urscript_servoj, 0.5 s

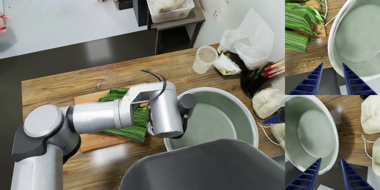R joints 23 -66 -31 -94 -96 90 -98, 192 -471 192, 14 38 -92, -12 -91 -39, 48. L joints -80 19 -68 -100 74 88 1, 239 -92 192, -2 -13 -99, -14 -98 13, 47. Camera 142 20 922, 33 -8 -94, -23 -97 0
servoj([0.3968, -1.1602, -0.5370, -1.6359, -1.6717, 1.5778, -1.7166]) # right
rq_move(136) # right
servoj([-1.4025, 0.3290, -1.1829, -1.7536, 1.2863, 1.5421, 0.0140]) # left
rq_move(140) # left

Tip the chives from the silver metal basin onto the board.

halt
